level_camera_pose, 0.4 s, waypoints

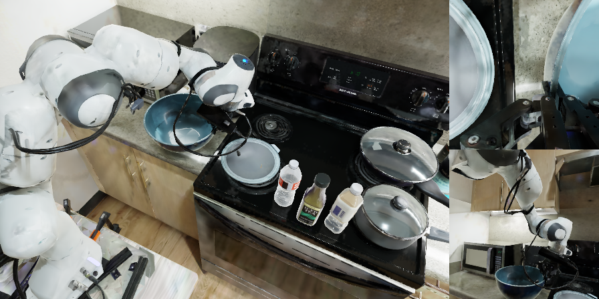R -29 784 787, -26 96 14, -85 -29 44, 6. Camera 853, 1 75 66, 100 -1 0
R493696447474596514415471544006

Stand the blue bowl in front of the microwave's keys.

R456694455474595515416470544000
